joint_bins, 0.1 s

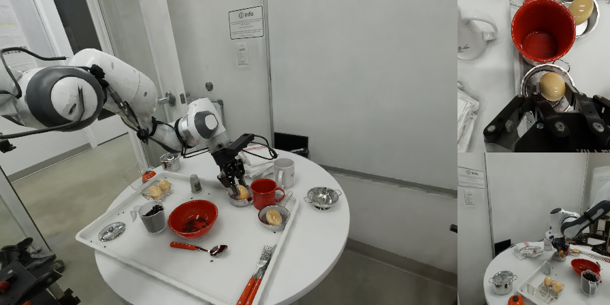R joints 1 70 -3 -61 -24 128 -76, 750 -90 62, -1 -37 -93, -100 -2 2, 40. Camera 133 -521 583, 72 53 -44, 54 -83 -13

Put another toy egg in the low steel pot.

128 128 128 127 128 129 128 163
